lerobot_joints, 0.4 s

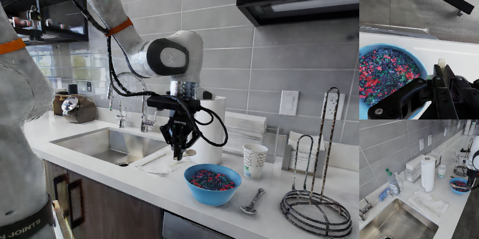R joints -29 -16 32 -152 11 134 -32, 385 10 135, -9 -1 -100, -42 91 3, 8. Camera 20 -437 370, 62 76 -21, 78 -63 3
{"j1.pos": -29.1, "j2.pos": -15.6, "j3.pos": 31.7, "j4.pos": -152.4, "j5.pos": 11.2, "j6.pos": 134.5, "j7.pos": -32.4, "grip.pos": 9}

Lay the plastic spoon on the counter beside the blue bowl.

{"j1.pos": -25.3, "j2.pos": -14.8, "j3.pos": 36.9, "j4.pos": -156.2, "j5.pos": 16.1, "j6.pos": 145.6, "j7.pos": -22.1, "grip.pos": 1}
